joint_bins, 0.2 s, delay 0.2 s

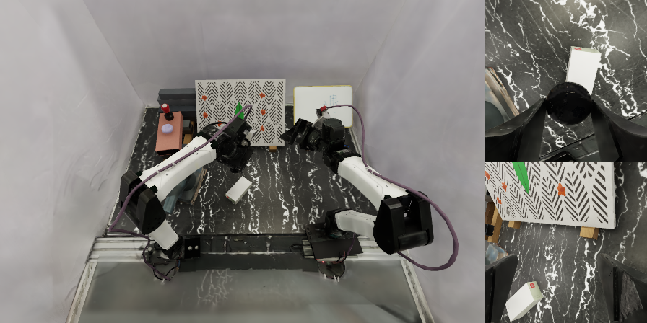R joints 6 66 38 4 -17 32, 348 -200 178, 84 38 -38, 10 -81 -58, 90. L joints -47 96 87 -57 -5 -10, 251 40 164, 33 -25 -91, -60 -80 0, 50. Camera -150 46 852, 52 -4 -86, -11 -99 -2

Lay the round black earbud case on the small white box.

128 128 128 128 128 128 255 125 131 118 141 127 127 23
